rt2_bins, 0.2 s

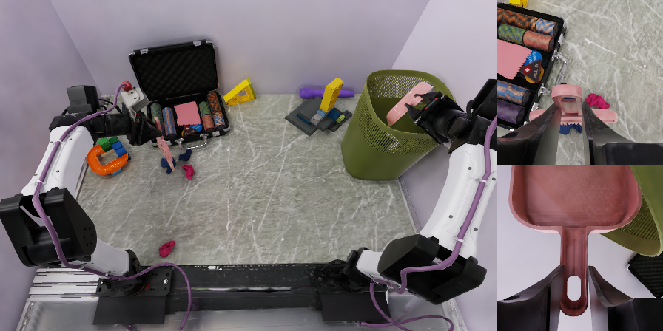R 348 -424 369, 81 -11 -58, -41 61 -68, 26. L 379 247 230, 49 -77 -41, -85 -53 -2, 22. Camera -124 7 858, 52 -3 -86, -2 -100 2

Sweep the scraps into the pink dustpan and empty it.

0 128 128 128 128 128 128 255 126 139 131 128 128 129 255
